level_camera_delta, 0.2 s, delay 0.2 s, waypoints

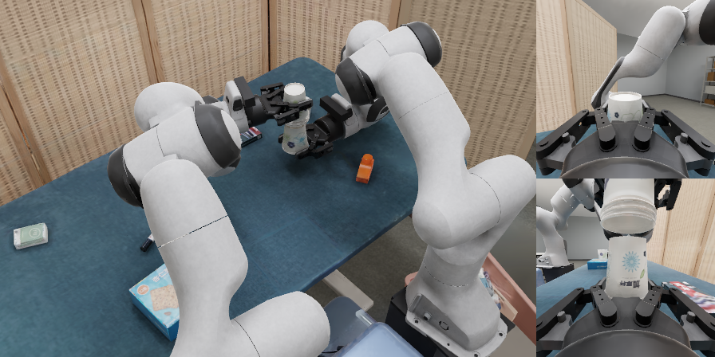R 52 1013 1118, -82 0 -57, -57 -1 82, 70. L 79 855 1133, 94 -11 32, 32 0 -95, 56. Camera 1088, -1 71 70, 100 1 0

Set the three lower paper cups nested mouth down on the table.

R500506500502500497501 L501499499500500500499
